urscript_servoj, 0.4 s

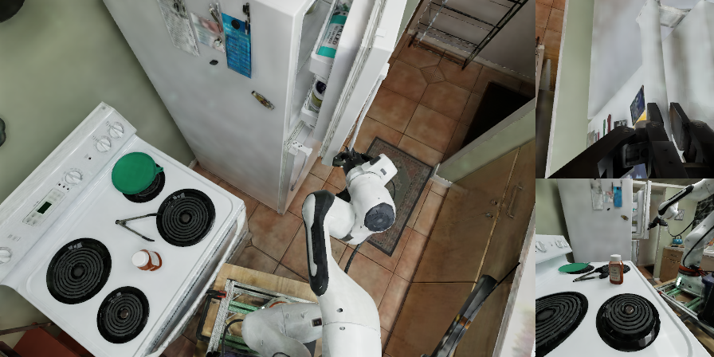R joints 22 -35 -32 -144 3 163 -26, 556 -89 334, 78 14 -61, -17 99 0, 15. Camera 101 75 1159, 34 8 -94, 23 -97 0
servoj([0.3806, -0.6083, -0.5529, -2.5050, 0.0592, 2.8493, -0.4569])
rq_move(212)

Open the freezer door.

servoj([0.5789, -0.6249, -0.9061, -2.2952, 0.1033, 2.6022, -0.7906])
rq_move(255)
